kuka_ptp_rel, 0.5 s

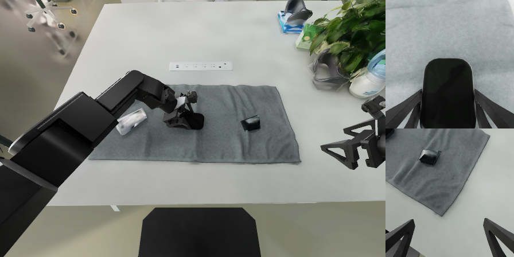R joints 20 43 -19 -114 -53 27 65, 410 -348 153, 50 32 -81, 52 -85 -2, 93. L joints 41 -17 -46 56 15 -71 -24, 552 43 28, -9 -64 -77, -99 13 1, 66. Torso joints 64. Base. Camera 215 27 557, 49 1 -87, 0 -100 -1

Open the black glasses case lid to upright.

R: PTP_REL {A1 -15.98, A2 -4.82, A3 19.42, A4 4.82, A5 4.58, A6 8.49, A7 -2.39}
R: GRIP(92.1)
L: PTP_REL {A1 0.06, A2 0.00, A3 -0.30, A4 -0.08, A5 -0.88, A6 0.15, A7 0.93}
L: GRIP(91.6)
